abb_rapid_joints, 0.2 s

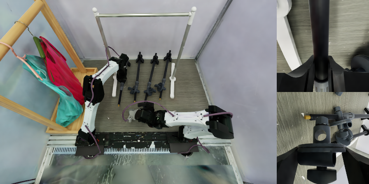R joints 74 74 38 -21 39 -33, 190 -85 103, 72 23 -66, 68 -1 74, 74. L joints -26 134 120 -62 -5 -19, 436 101 61, 24 -1 -97, -9 -100 -1, 20. Camera -111 -19 849, 49 0 -87, -3 -100 -1
T_ROB_R: MoveAbsJ [73.7,74.5,38.3,-21.1,39.5,-33.1], vmax, fine, tool0;
T_ROB_R: g_MoveTo 73.7;
T_ROB_L: MoveAbsJ [-26.2,134.0,120.0,-62.3,-5.5,-19.5], vmax, fine, tool0;
T_ROB_L: g_MoveTo 20.0;

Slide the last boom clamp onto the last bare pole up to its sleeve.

T_ROB_R: MoveAbsJ [77.9,79.9,44.0,-18.3,40.1,-43.5], vmax, fine, tool0;
T_ROB_R: g_MoveTo 33.2;
T_ROB_L: g_MoveTo 0.0;
